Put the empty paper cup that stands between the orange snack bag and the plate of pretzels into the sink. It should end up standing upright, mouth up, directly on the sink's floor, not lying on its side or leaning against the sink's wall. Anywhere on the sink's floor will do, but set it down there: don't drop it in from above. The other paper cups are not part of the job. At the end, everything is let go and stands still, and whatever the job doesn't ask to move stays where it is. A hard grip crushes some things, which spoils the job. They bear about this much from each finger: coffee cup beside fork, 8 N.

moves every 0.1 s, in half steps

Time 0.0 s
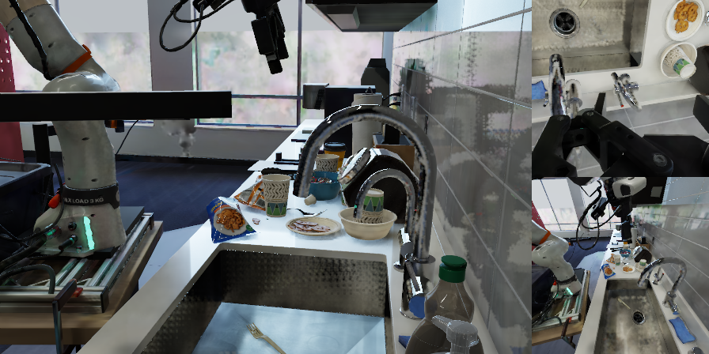C513 R509504494529593522516473595088e376442521

R500512522494492503500
R498524543491484506500
R499544578482470512500
R497558600476460515500
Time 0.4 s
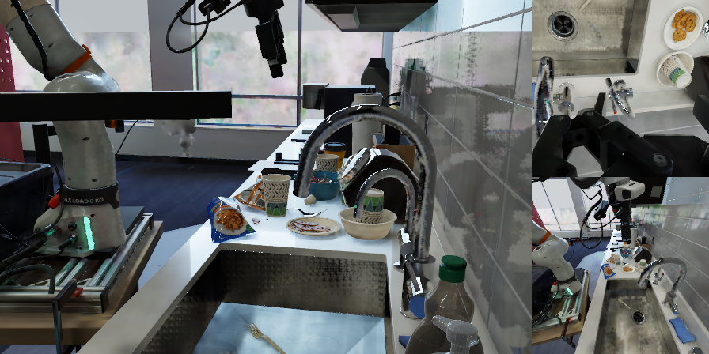C513 R509508501524595520510477597088e377442521

R496574623469450518500
R496582635465444521500
R495586642463440521500
R497588643463438521500
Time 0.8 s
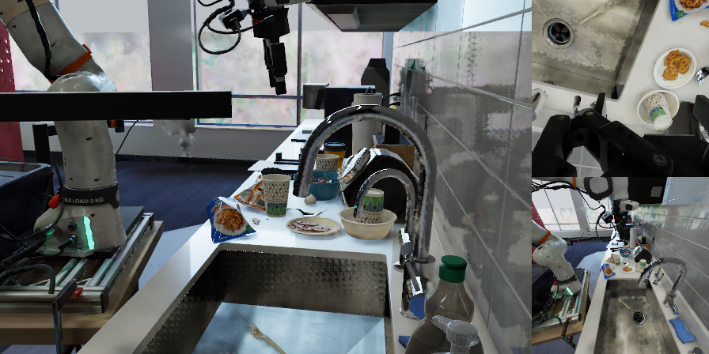C513 R507520523510599510485492598088e382440522

R501588640463438521500
R505588638463438519500
R507588639463438519500
R509586641463438521500
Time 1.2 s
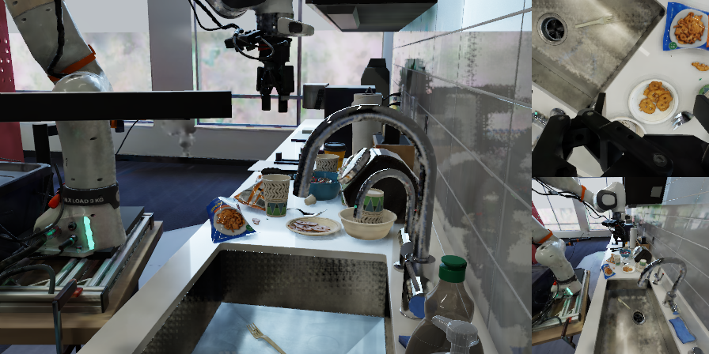C513 R506532543499600495459504591088e391438525

R514582642463438521500
R518580645464440523500
R521580647464440523500
R519580647462442526500
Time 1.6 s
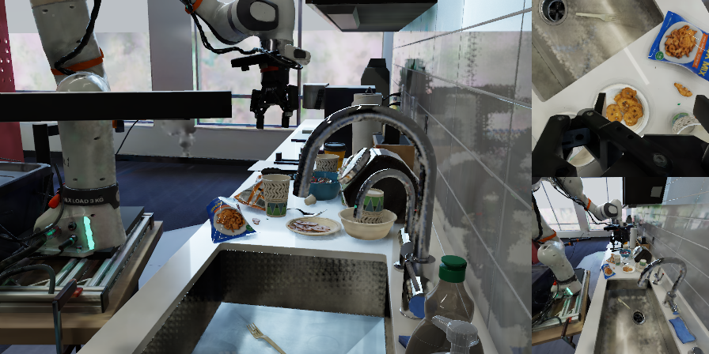C513 R505546568494596474428514568088e410438533

R521580649462444526500
R522582653460444526500
R522582655460446524500
R525584658460446524500
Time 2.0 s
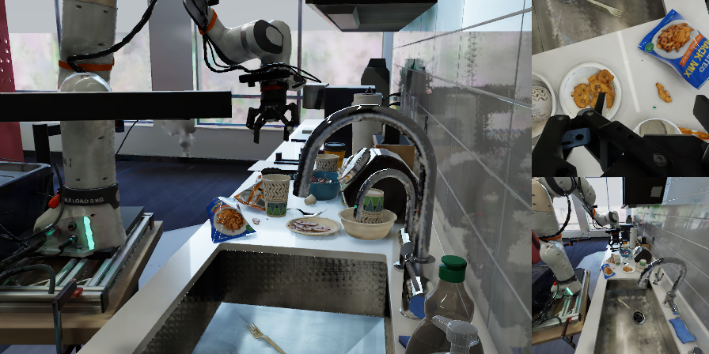C513 R504559590495589455409514539088e430445546

R525582656462446524500
R526580654464448523500
R526574642467452521500
R526566631469456520500
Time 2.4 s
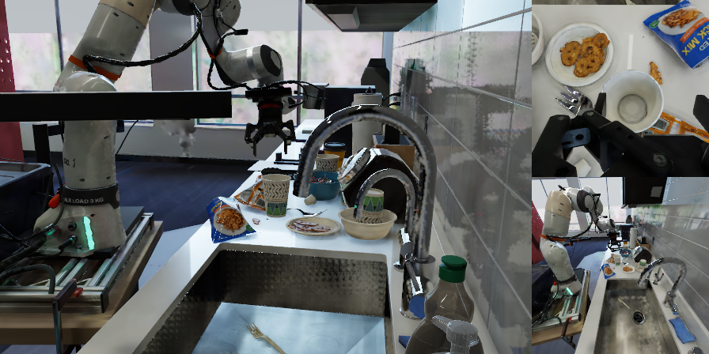C513 R504570609500581441401510514088e445459561

R526554611473462518500
R525542597476468515500
R523530577480476512500
R522520561483480509500
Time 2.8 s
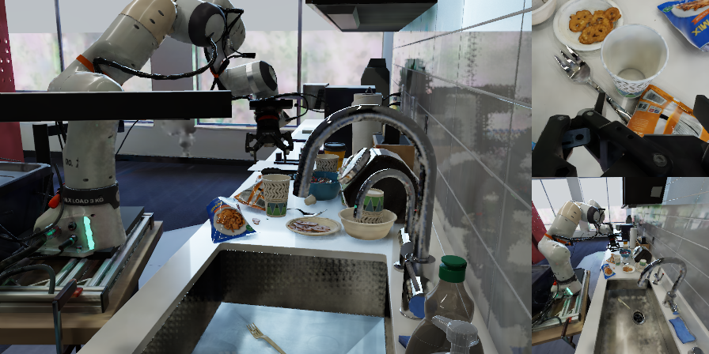C513 R505578624506574433400503494088e450475576

R522508539489488506500
R521498522493494504500
R518492511
R517486505
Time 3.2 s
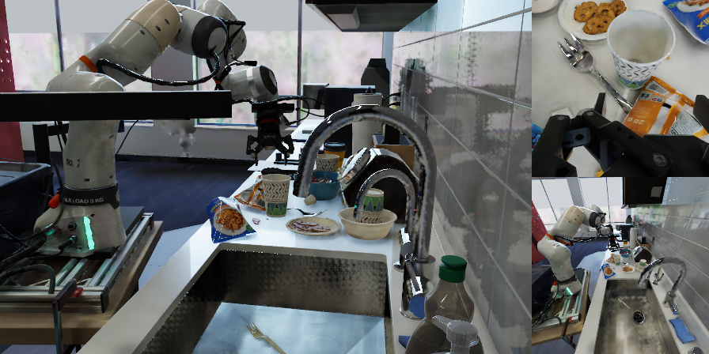C513 R506581629507572431400500490088e451482580

R515486503
R511488502
R509492502
R504496501
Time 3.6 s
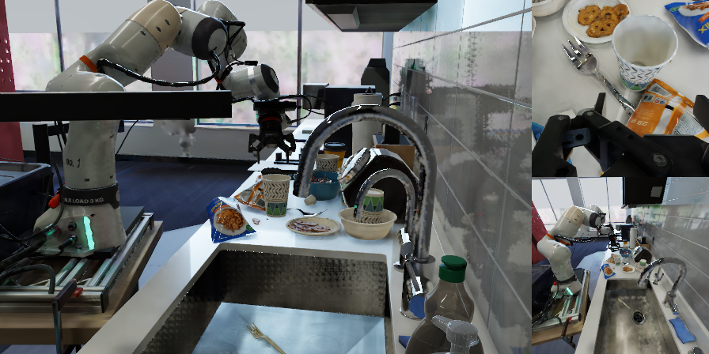C513 R507579629507571430401500490088e451483581

hold
hold
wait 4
R500506488
R499514476
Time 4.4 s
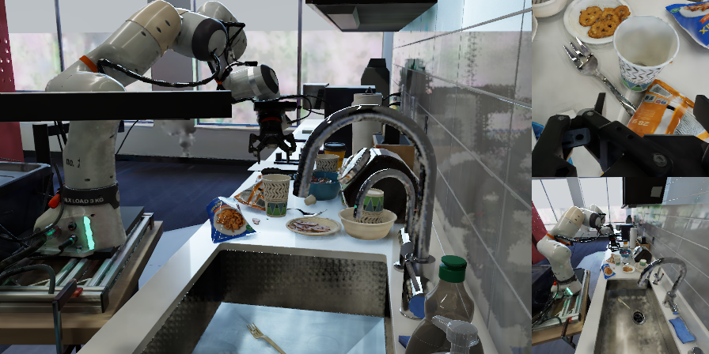C513 R507580629507570429401500489088e451483581

R498526460
R497536445
R497546435
R498548427
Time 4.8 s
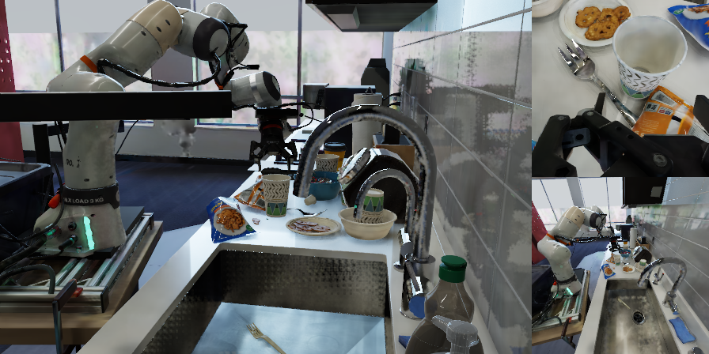C513 R508586623506569428401498489088e453483580

R496546427506500497500
R495542432505500495500
R492536440505500495500
R490532447505502495500
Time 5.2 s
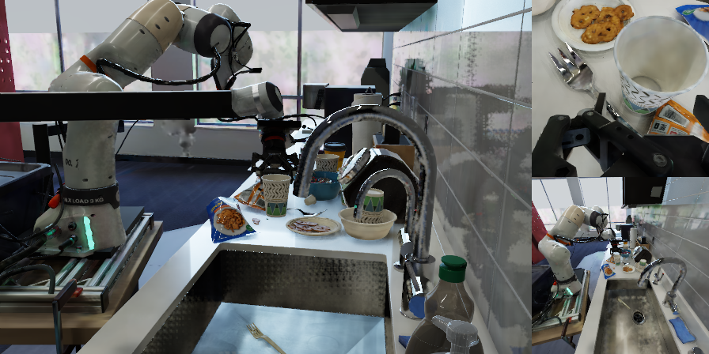C513 R509592615506569428401497489088e454481577

R489524455505502495500
R490520461505502495500
R490512469505502495500
R489508476505502495500
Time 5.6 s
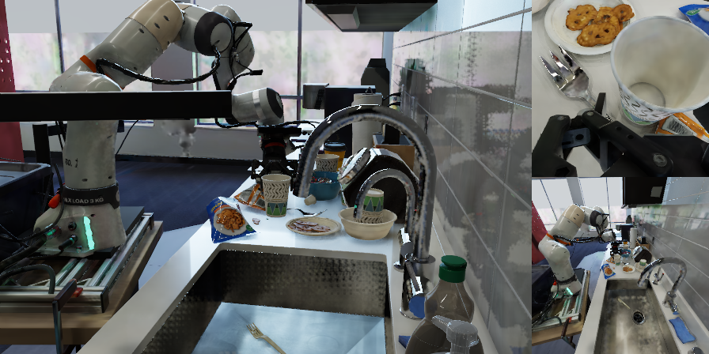C513 R509597610506569428401497489088e455480575

R490502482505502495492
R489498488507502495492
R490496490507502495494
R490496490505502495500
